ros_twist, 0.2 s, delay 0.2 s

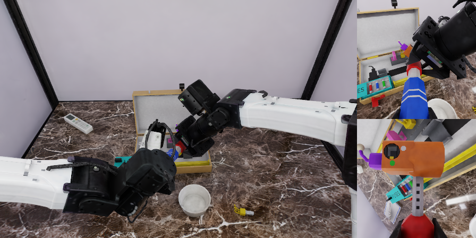R 322 -5 144, 32 44 -84, -54 -64 -55, 30. L 216 36 200, 83 -32 -46, -31 -94 9, 30. Camera -169 -1 663, 76 0 -65, 0 -100 -1

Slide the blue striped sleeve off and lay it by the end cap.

right_twist: {linear: {x: 0.000, y: 0.000, z: 0.000}, angular: {x: 0.00, y: 0.00, z: 0.00}}
right_gripper: {position: 0.017}
left_twist: {linear: {x: -0.062, y: 0.023, z: 0.034}, angular: {x: 0.00, y: 0.00, z: -0.01}}
left_gripper: {position: 0.024}
